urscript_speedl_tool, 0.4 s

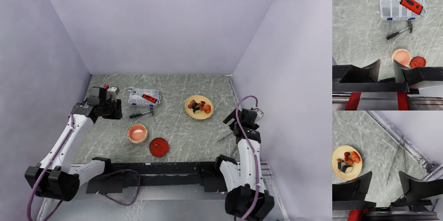R 405 725 343, 42 69 59, 72 14 -68, 87. L -248 678 379, 16 82 55, 98 -10 -14, 41. Camera 857, 2 85 52, 100 -2 0

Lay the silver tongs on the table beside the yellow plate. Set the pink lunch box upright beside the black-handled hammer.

speedl(in_tool([-0.008, 0.079, 0.075, -0.39, -0.36, 0.05]), a=5) # right
rq_move(0) # right
speedl(in_tool([-0.062, 0.053, 0.066, -0.06, -0.82, 0.51]), a=5) # left
rq_move(137) # left
